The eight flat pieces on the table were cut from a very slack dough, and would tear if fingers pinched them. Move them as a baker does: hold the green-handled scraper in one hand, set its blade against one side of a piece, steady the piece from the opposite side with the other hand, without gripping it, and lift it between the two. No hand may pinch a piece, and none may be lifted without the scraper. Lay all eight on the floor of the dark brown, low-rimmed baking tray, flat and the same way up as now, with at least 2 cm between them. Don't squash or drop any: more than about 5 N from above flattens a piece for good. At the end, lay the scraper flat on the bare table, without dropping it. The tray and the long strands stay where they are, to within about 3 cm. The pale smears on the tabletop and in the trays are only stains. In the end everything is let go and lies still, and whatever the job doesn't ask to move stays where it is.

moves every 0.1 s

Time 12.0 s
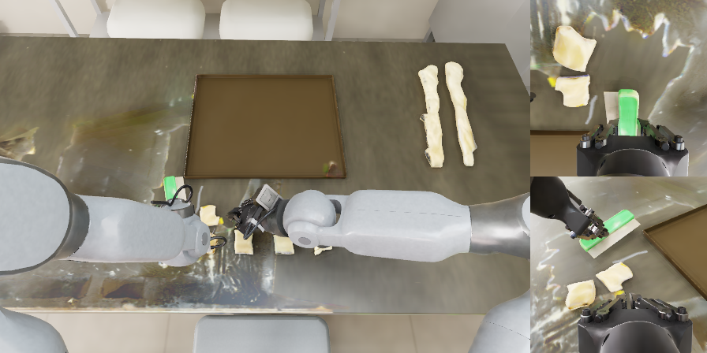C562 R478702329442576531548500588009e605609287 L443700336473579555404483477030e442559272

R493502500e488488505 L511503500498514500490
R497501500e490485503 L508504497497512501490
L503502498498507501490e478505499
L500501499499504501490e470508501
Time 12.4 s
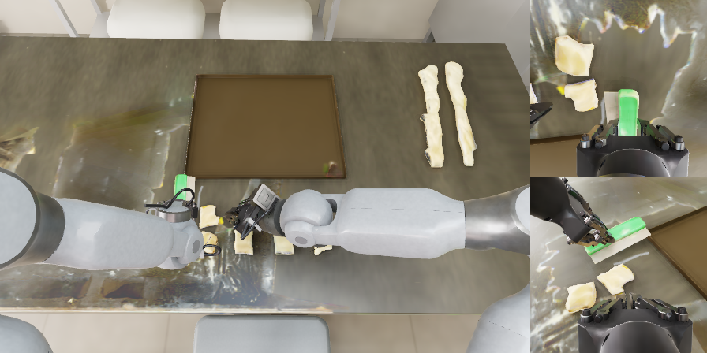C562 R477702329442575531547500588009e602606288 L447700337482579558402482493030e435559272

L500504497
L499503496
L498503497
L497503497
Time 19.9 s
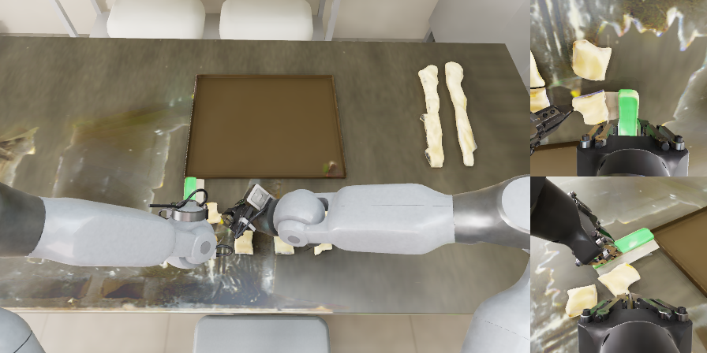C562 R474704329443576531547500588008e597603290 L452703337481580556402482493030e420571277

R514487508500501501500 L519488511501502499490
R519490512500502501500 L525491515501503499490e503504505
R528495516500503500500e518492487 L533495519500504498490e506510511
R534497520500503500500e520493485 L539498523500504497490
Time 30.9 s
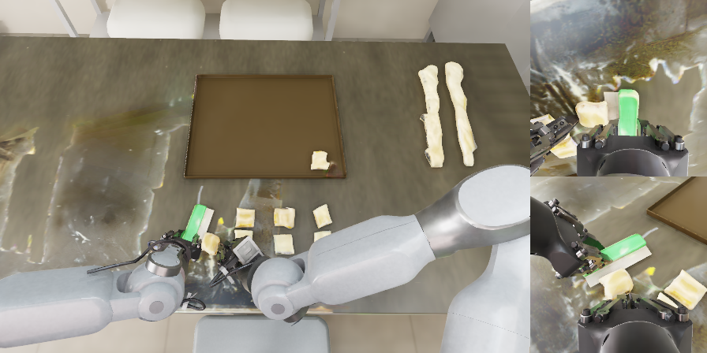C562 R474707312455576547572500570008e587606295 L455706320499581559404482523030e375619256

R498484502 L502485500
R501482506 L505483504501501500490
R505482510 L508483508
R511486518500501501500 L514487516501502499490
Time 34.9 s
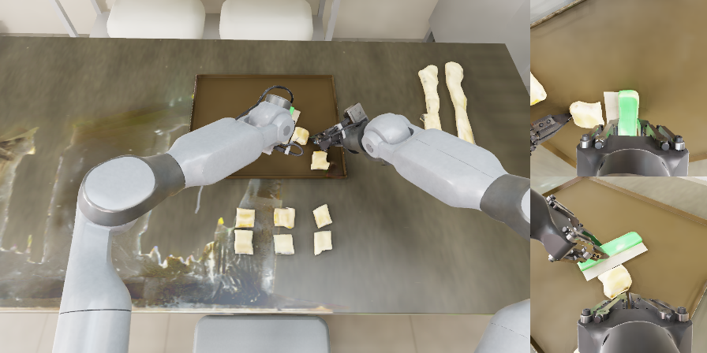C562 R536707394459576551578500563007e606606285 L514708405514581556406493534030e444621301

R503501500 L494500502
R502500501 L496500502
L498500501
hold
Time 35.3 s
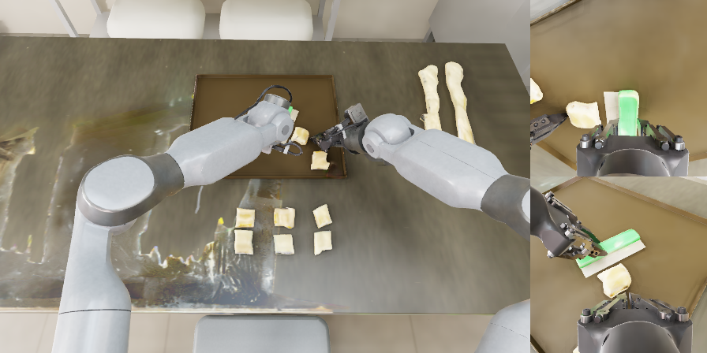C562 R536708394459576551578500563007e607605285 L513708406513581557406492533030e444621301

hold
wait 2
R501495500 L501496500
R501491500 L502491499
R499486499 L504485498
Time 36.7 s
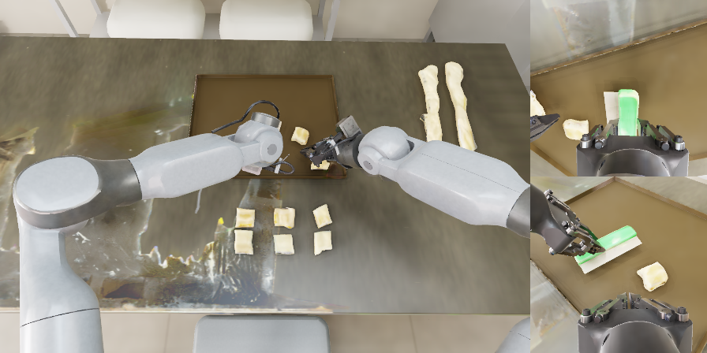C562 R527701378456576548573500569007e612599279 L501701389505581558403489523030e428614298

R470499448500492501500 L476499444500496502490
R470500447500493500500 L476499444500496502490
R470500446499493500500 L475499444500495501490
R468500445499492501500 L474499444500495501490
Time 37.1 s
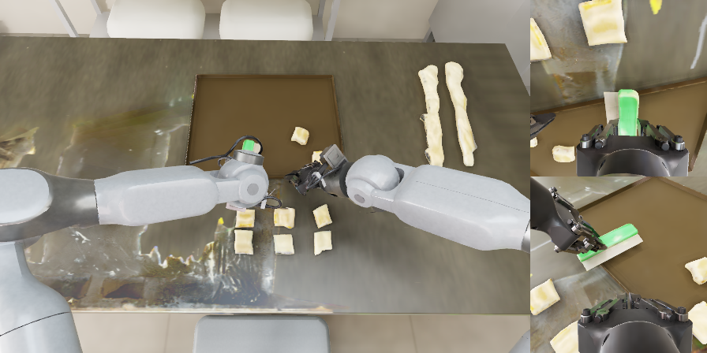C562 R514701355450576542565499576007e616597275 L486701364495581558402486512030e413611292

R469501447499492501500 L474499445500495502490e477489486
R472502452499493500500 L477499450500496502490e483487488
R475502457500494500500 L480499456501497502490
R478501465500495500500 L484499465501497501490
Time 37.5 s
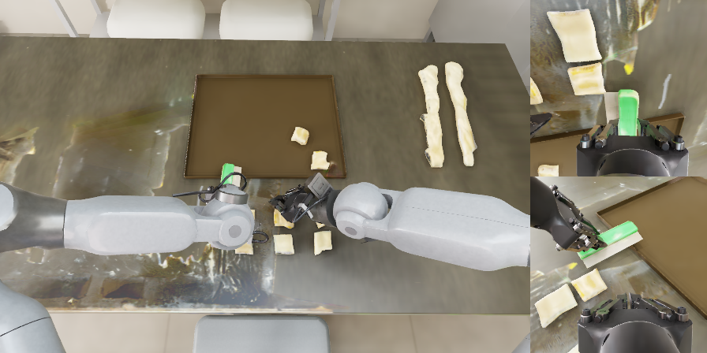C562 R505702337447576538558499581007e616597274 L475701345488580558402483504030e405607287

R481501470499495500500 L488499472500498500490
R487500480500497501500 L493498482e499484496
R491500487500498501500 L497498489e505481498
R495501492 L500497496
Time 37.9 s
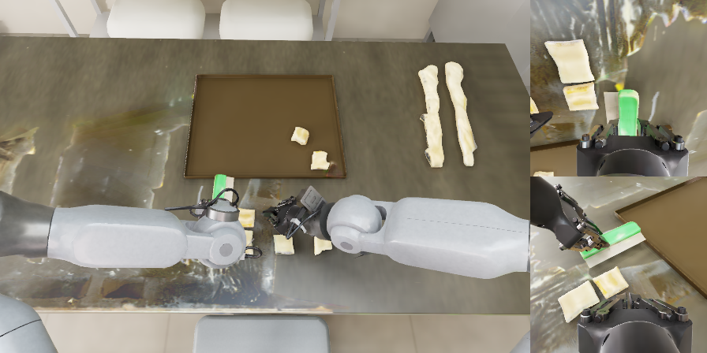C562 R500702331446576536555500583007e615597275 L471701338487580558402483502030e403603285

R498500497 L502499498
R498500498 L503499500
R498500498 L503498500
R498500498 L503498500
R498500498 L503498500
R498500498 L503499501
R499500498 L502499501
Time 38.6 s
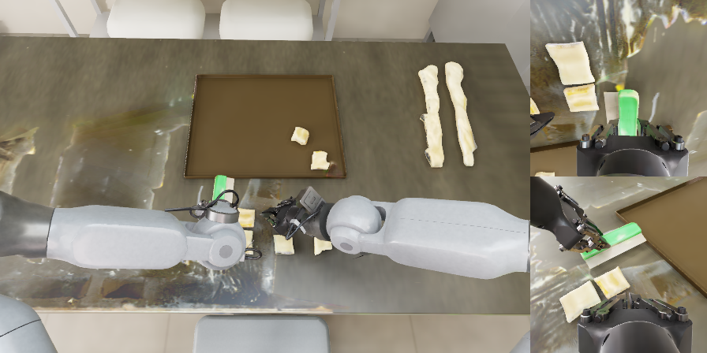C562 R500702330445576536555500584007e615597275 L471701338487580558402483503030e404603285

hold
hold
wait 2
R499504500 L501503500500499501490
R499507500 L501507500
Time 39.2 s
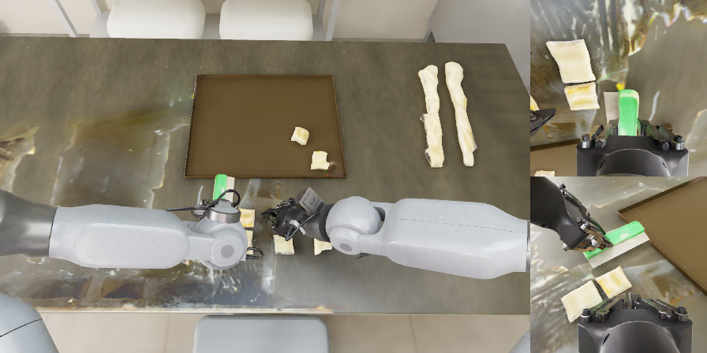C562 R499702330445575536555500584007e615597275 L472701339487580559402482502030e405603285

R499511501500499499500 L502512499
R499514502 L500515499499499500490e512496506
R498513502 L503514499e515493508
R498512501500499500500 L504509501
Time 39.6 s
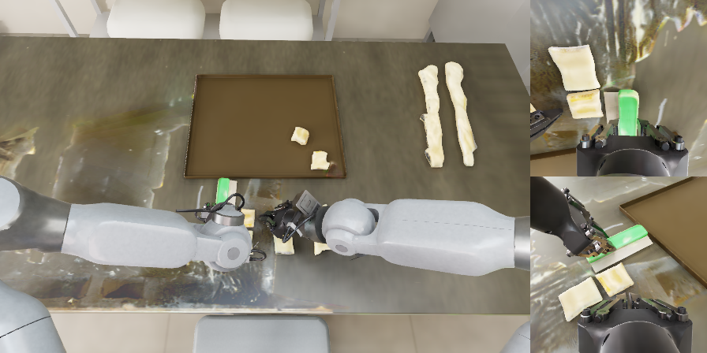C562 R498706330445576535554500584007e613599277 L473706338487580558402483502030e408602287

R498507501 L506506500
R499504500 L507504498500499500490
R498500501 L506502498e514493505
R497499502 L506502499e514490504
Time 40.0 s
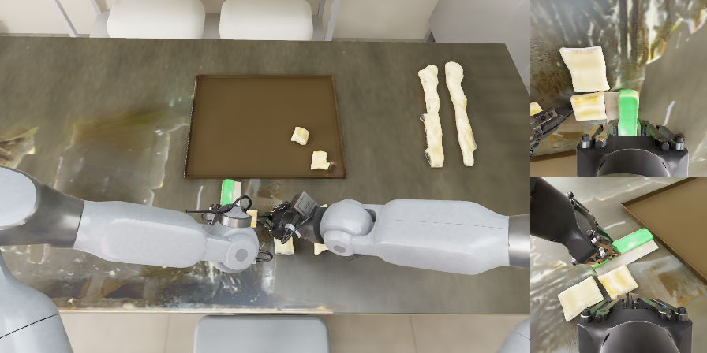C562 R497708330445576534553500585007e612599279 L476707338486580558401483501030e413601290

R498499502 L502500501
R498499502 L502500500
R498499501
R498499501 Le504496501
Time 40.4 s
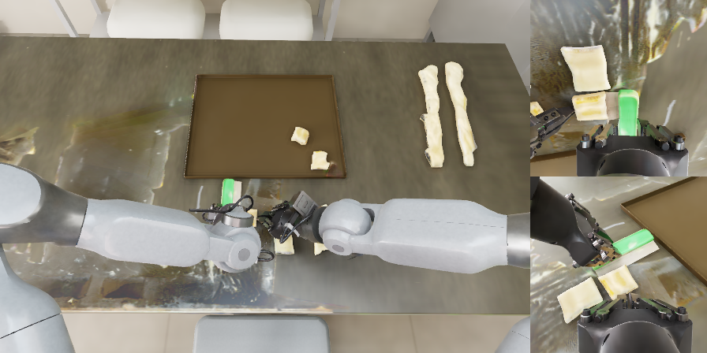C562 R497708330445576535553500585007e612599279 L476707338486580558402482500030e414600290

Le504496501
hold
hold
hold
R499497501 L502497500
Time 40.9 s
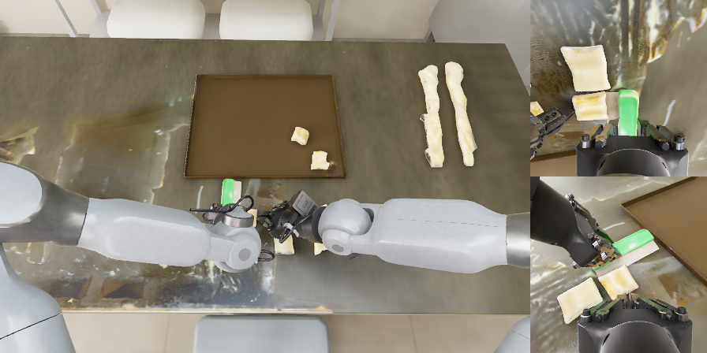C562 R497708330445576535553500585007e612599279 L476707338486580558402482500030e415599290

R499494500 L502495500
R499489501 L502489500
R498485500 L502485499e503484496
R500483504 L505484503e504483496
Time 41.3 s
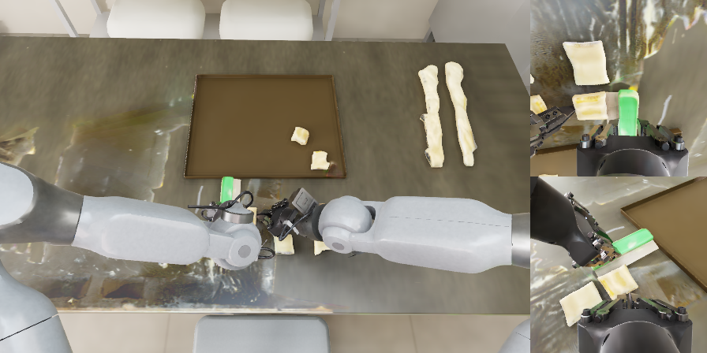C562 R497704330445576535553500585007e612598278 L476703338485580558402482500030e415596289

R503483507 L508485507
R508487514500502501500 L512489514500502499490
R511490519 L515493520500502498490
R516493526500502501500 L519497527500502497490
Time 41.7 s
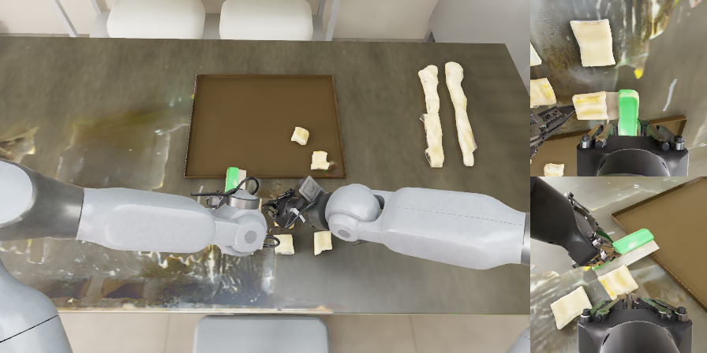C562 R501701336446576535555500584007e614596276 L480699345487581558401483502030e417593289

R519496531500502500500 L523499532500503497490
R521497535501503500500 L525500535500503497490
R523498536501503501500 L526500537500503497490
R524498536500503501500 L527501537500503497490
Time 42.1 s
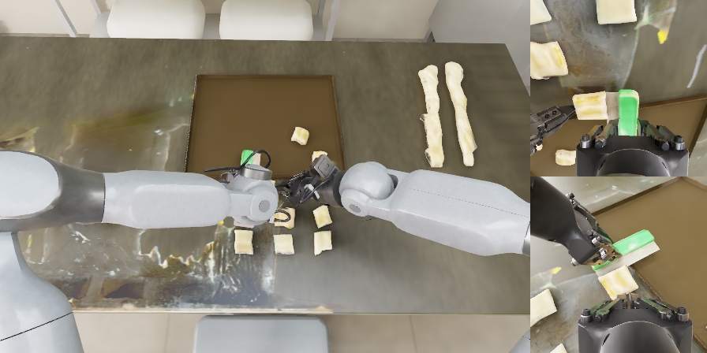C562 R508700348447576537557500582007e615596275 L488699357492581558401486506030e422595292

R524499537500504500500 L527501537500502497490
R523499537501503500500 L527500537500502497490
R523499536501503500500 L526501537500503497490
R520500532 L524501533500503497490e513519509
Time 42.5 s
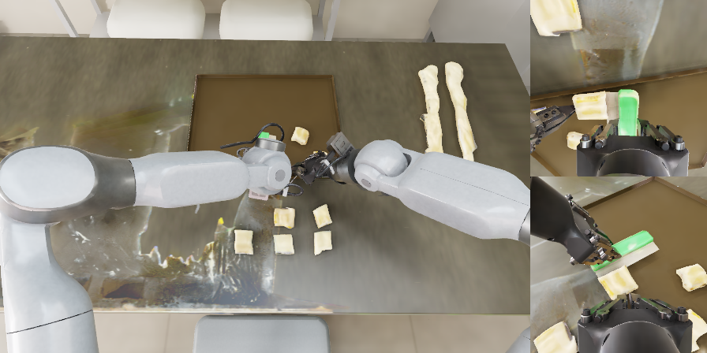C562 R519700364449576540561500579007e614598276 L500700375497581558401489511030e431600296

R517500527500502500500 L521501528500502497490e511521508
R513502521 L517502521
R511503516 L514502516499501498490
R507507510500501500500 L510507510
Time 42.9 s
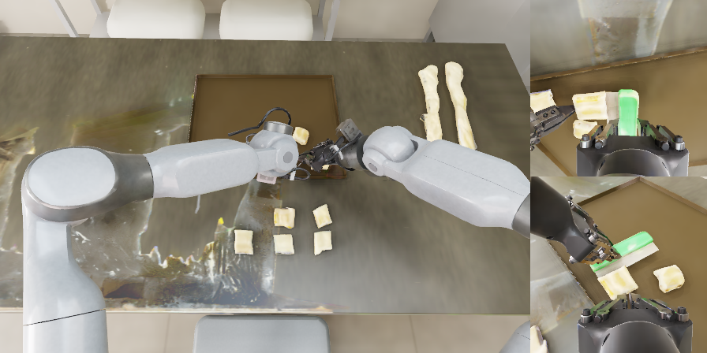C562 R525700373449576541563500578007e613599278 L505701383500581558401492512030e435606298

R504511506 L508511506e503518504
R501515501 L505515501e499520503
R499515499 L503515499
R499512499 L501511498
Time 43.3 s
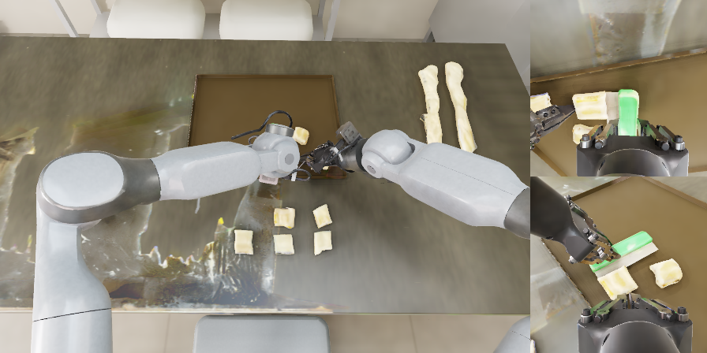C562 R526705374450576542564500577007e612601279 L506705385501581558401492512030e435612299

R500509498 L501509499
R502506498 L500506499e494511500
R502504498 L497504499e492511500
R505503498 L491503500
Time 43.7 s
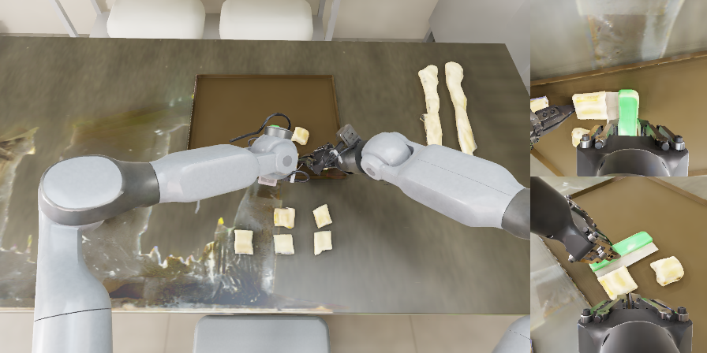C562 R526707374449575542563500578007e612602280 L506707385502581558401493513030e434615300

R509502497 L486502501
R510502498 L488501501
R507502499 L493501500
R504501499 L497500500
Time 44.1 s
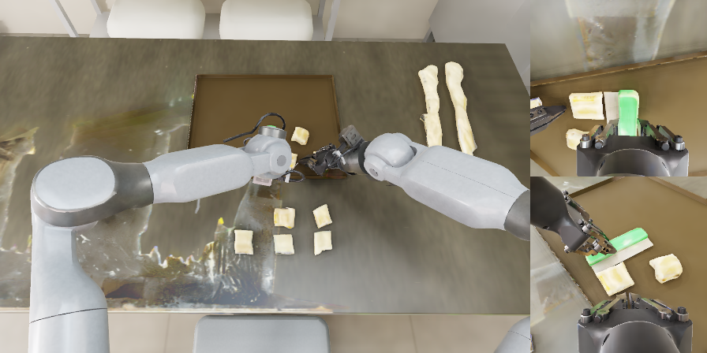C562 R527707374449575541563500578007e613602279 L503707385502582558401493513030e432615299

R504502499 L496500500
R504502499 L496500500
R504502500 L496501501
R503501500 L496501501
R502500500 L497500501
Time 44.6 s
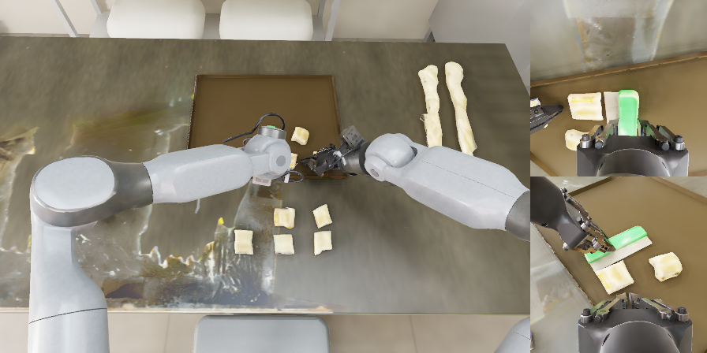C562 R528707373449576541563500578007e613602279 L503708385501582558401493513030e431615299

hold
hold
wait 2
R500496500 L501496500
R500491500 L503491500
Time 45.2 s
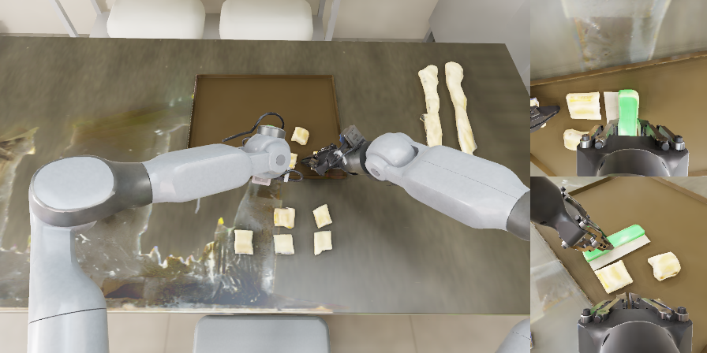C562 R528707373450576541563500577007e613602279 L502707385501582558401492513030e431614299

R499486500 L505486499
R498483499 L506483498
R496485495 L504487492e493500498
R493488491 L499491489e490502498
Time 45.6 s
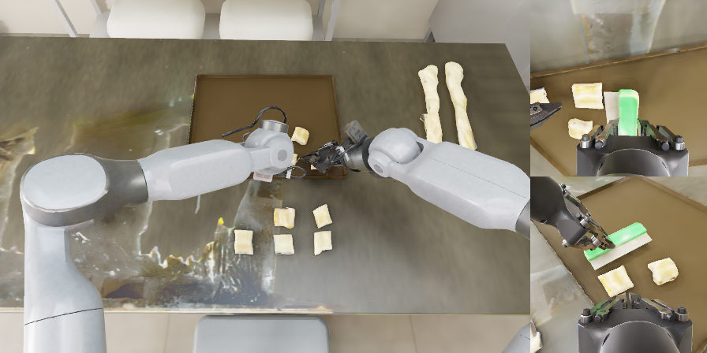C562 R528701372450576541563500577007e615599276 L502701384501581558401492512030e429612298

R489494482500498501500 L493498477500499500490
R485497476500497501500 L489500468500498501490
R482499465500496500500 L486501456500498502490
R479499457500496500500 L481501449500497502490
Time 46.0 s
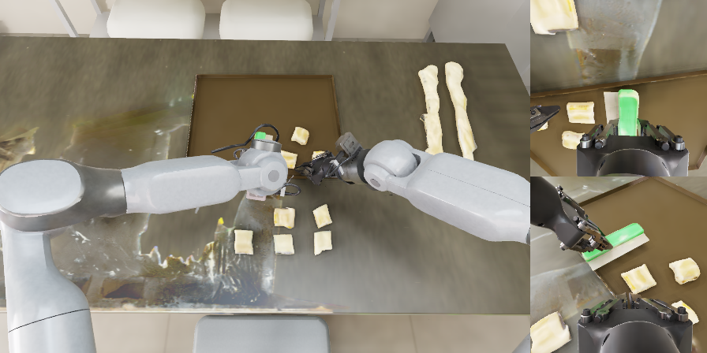C562 R522700361448576539560500580007e617598273 L495700370496581559401490507030e422611296

R476499453500496500500 L480502443499498502490
R476499452500495500500 L480501442499498502490
R475499451499495501500 L480501442499498502490
R476500452499496501500 L479501443499498502490
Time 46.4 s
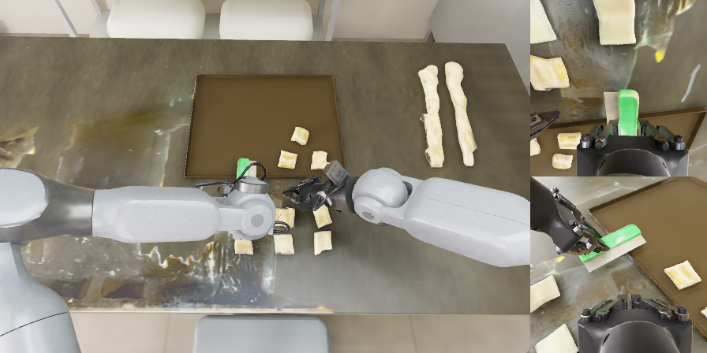C562 R514700344446576536555500583007e620597270 L486700351490581558401487502030e414609292

R476501452500496500500 L478502443500498502490e491480491
R475501451500495500500 L478502443500497502490e497474492
R476501455500495501500e503506500 L480501449500498503490
R479501461500496501500e502507501 L482502454499499502490
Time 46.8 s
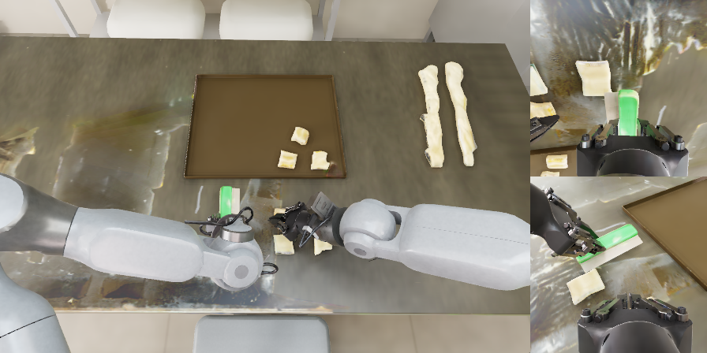C562 R504701324444576533550499587007e621597270 L475701327484580557401484495030e411601288

R484502468499497501500 L486502463499499501490e505479496
R486501474 L489501470500499501490e513473498
R491501483500498500500 L493499482
R493501487 L496501487
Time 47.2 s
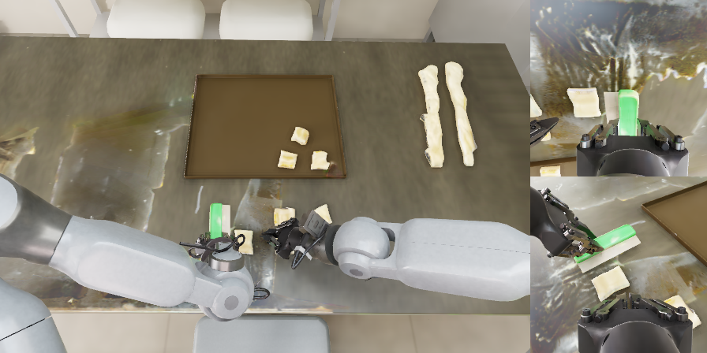C562 R500702315443576531548500588007e620598270 L471701317482580557402483494030e412595287

R496500495 L499500494e509488500
R497500497 L500500497e509488500
R498500499
R498500499
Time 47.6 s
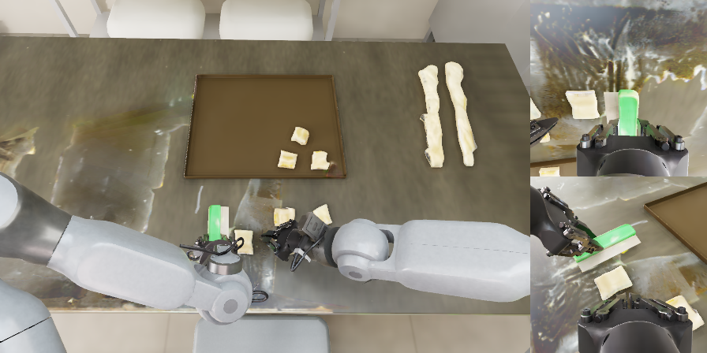C562 R499702315443576531547500588007e620598270 L470701316482580557402483494030e414592287

R498500499 L502500499
L502500499
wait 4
R499503500 L501504500
R499507500 L502507501
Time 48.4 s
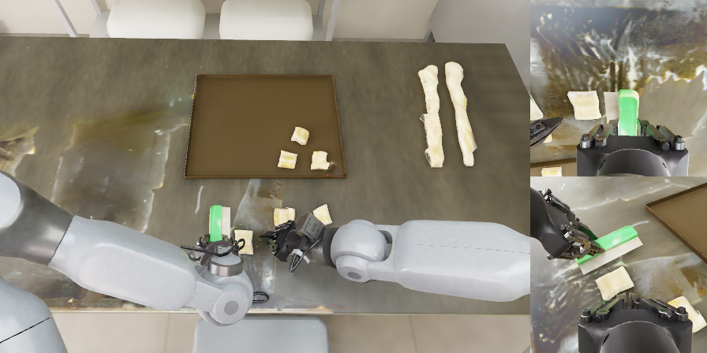C562 R499702314442576531547500588007e620599271 L471701316483580557402483494030e415592287

R499511500 L501512501e515495505
R499514501500501500500 L501514502500501501490e517494505
R499514500 L501510503
R498512499499501499500 L504509502
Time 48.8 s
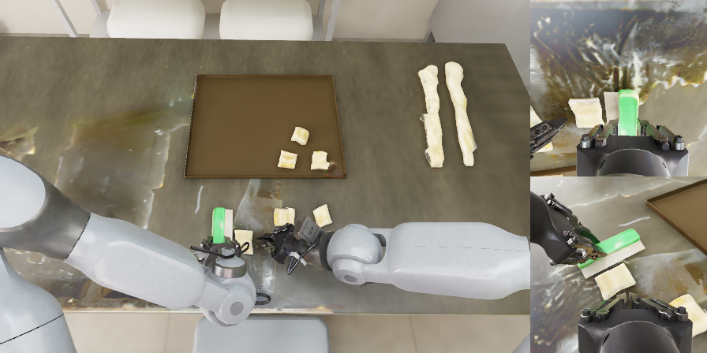C562 R498707314442576531548500588007e618601274 L473706316483580557402482495030e420592290

R498507500 L507506501
R497502500 L508503501
R497500501 L507501501
R497500501 L505501501e508496501
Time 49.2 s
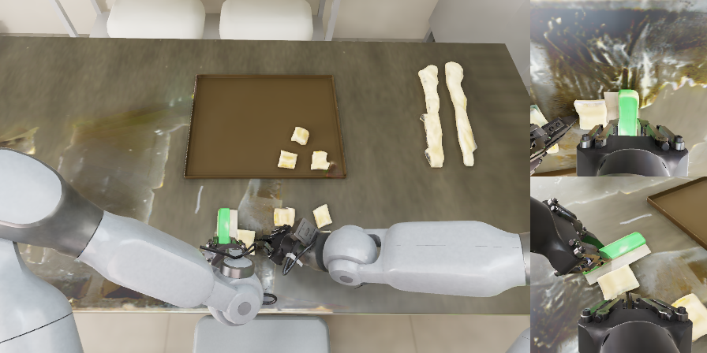C562 R496708314443576531549500587007e616601276 L475707316483580557402482495030e424593291

R498500501 L503501501e506496500
R498499501 L503500502
R498499501 L502500501
R499499501 L502500501
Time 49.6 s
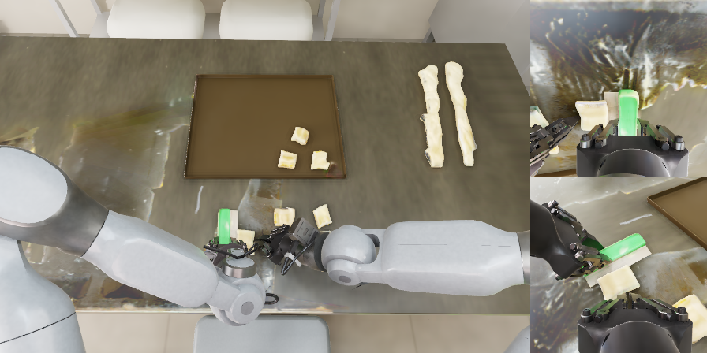C562 R496708314443576531549500587007e616601276 L476707316482580557402482495030e425592292

L502500501
L502500501
L502500501
L502500501
L502500501
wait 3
R499497500 L501497500
R499495500 L501494500
R498489500 L502489500
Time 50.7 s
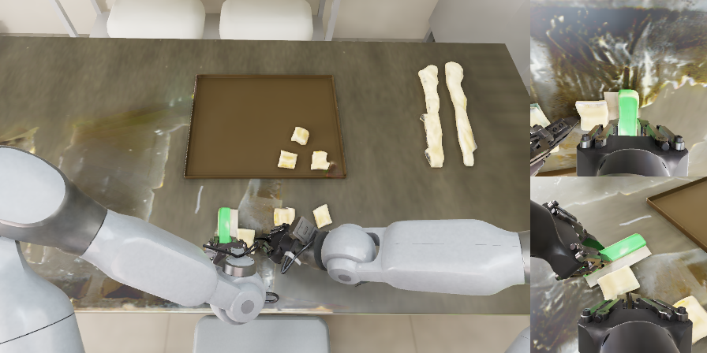C562 R496707315443576531549500587007e616601276 L476706317482580557402481495030e425591291

R498485500 L502485500
R499484504501501501500 L503484505500501499490
R501484508501502501500 L504484510500502499490
R503488517500504500500 L507488519500504498490e495484490
